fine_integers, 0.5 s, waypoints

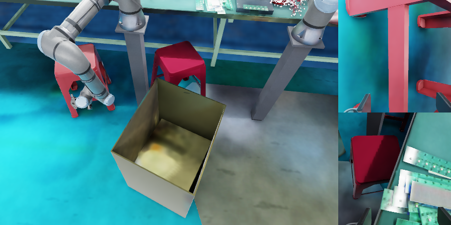R 198 -50 899, 10 48 -87, 91 32 28, 87. L -134 857 206, 63 26 -74, 69 27 68, 87. Camera -1091 153 1555, 56 5 -83, 11 -99 1
19819,-5049,89892,-15849,-23949,-6907,8714,-13405,85721,20604,14651,21521,8467,8736

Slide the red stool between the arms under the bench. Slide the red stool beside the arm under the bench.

7485,-4519,84151,-9828,-26602,-6498,8715,-13399,85724,20605,14620,21516,8490,8738
